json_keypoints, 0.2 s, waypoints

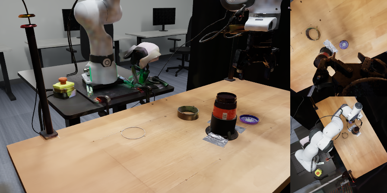R 667 249 160, -2 2 -100, 46 89 1, 88. Camera 1103 -501 399, -77 53 -36, 57 82 0
{"arm": {"points": [668.8, 247.7, 280.1, 642.3, 201.6, 159.8, 691.3, 297.4, 160.5]}}

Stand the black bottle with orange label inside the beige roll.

{"arm": {"points": [668.6, 180.8, 307.3, 661.4, 127.2, 187.4, 674.9, 234.0, 187.2]}}
